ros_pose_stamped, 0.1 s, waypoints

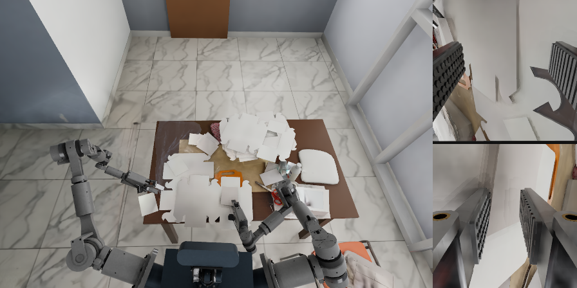R 361 -122 33, 81 18 -56, 55 11 83, 22. L 404 293 89, -7 -79 -61, 6 61 -79, 61. Camera -115 -5 1318, 56 0 -83, 3 -100 3
right_pose: {position: {x: 0.3614, y: -0.1221, z: 0.0331}, orientation: {x: 0.555, y: 0.685, z: 0.368, w: 0.294}}
right_gripper: {position: 0.0217}
left_pose: {position: {x: 0.4037, y: 0.2930, z: 0.0895}, orientation: {x: -0.046, y: -0.896, z: 0.441, w: 0.019}}
left_gripper: {position: 0.0613}

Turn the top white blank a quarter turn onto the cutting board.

right_pose: {position: {x: 0.3610, y: -0.1239, z: 0.0311}, orientation: {x: 0.556, y: 0.682, z: 0.368, w: 0.300}}
right_gripper: {position: 0.0242}
left_pose: {position: {x: 0.4037, y: 0.2931, z: 0.0893}, orientation: {x: -0.043, y: -0.893, z: 0.447, w: 0.021}}
left_gripper: {position: 0.0647}
